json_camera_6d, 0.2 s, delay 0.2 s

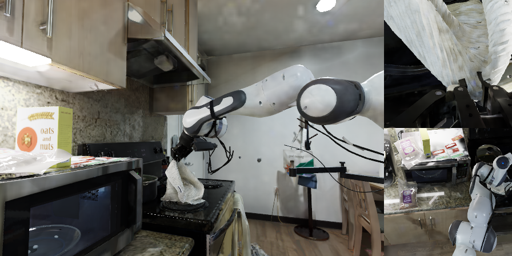R -78 158 946, -45 81 37, -65 -2 -76, 17. Camera 367, 0 -100 5
{"arm": {"position": [-0.078, 0.158, 0.946], "rotation": [0.609, 0.586, -0.535, -0.651, -0.017, -0.759], "gripper": 0.017}}

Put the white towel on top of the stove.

{"arm": {"position": [-0.083, 0.167, 0.951], "rotation": [0.606, 0.589, -0.535, -0.641, -0.037, -0.766], "gripper": 0.000}}
